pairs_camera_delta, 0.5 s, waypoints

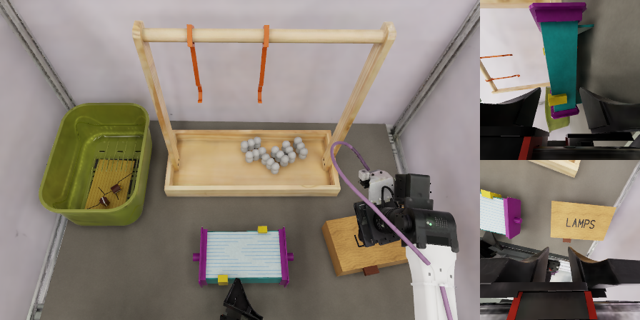R 315 176 827, -11 11 99, 97 -22 13, 43. L -5 351 915, 39 -68 62, -6 65 76, 87. Camera 1050, 1 -50 -86

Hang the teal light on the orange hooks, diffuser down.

R: position x=+0 y=+0 z=-1 rotation rx=+0.1 ry=+0.0 rz=+0.0 grip=+1 | L: position x=-9 y=-5 z=+0 rotation rx=+1.5 ry=-0.1 rz=-4.8 grip=+1
